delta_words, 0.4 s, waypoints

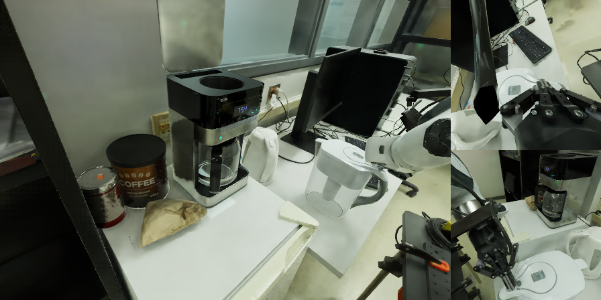R 526 377 550, 37 65 66, 56 41 -72, 0. Camera 645, 4 55 84, 100 -8 0

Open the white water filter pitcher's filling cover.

R left 1 down 2 away 1 tipaway 0 open 1
